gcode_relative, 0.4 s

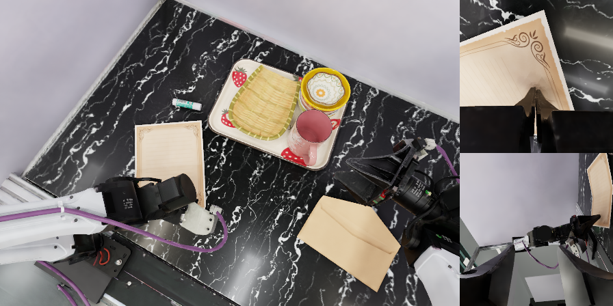R 382 -125 229, 20 98 -4, -18 0 -98, 50. L 193 181 34, 31 -18 -93, -94 -19 -28, 0. Camera 148 1 766, 28 15 -95, 47 -88 0

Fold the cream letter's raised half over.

T1 G91 G1 X0.0 Y0.0 Z0.0 A0.0 B0.0 C0.0 S49.8
T2 G91 G1 X-0.2 Y0.5 Z-9.5 A0.0 B0.1 C-0.1 S0.0
